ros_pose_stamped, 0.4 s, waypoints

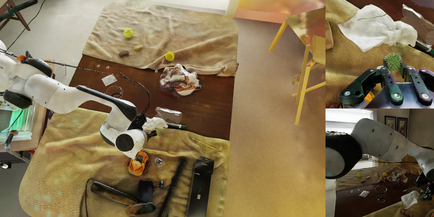R 738 -302 95, 22 40 -89, 94 15 30, 28. Camera 785 -743 1252, 3 46 -89, 100 -7 0
pose: {position: {x: 0.7383, y: -0.3015, z: 0.0946}, orientation: {x: -0.610, y: -0.756, z: -0.233, w: 0.041}}
gripper: {position: 0.0281}

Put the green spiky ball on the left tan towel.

pose: {position: {x: 0.7350, y: -0.2698, z: 0.1269}, orientation: {x: -0.589, y: -0.771, z: -0.237, w: 0.052}}
gripper: {position: 0.0002}
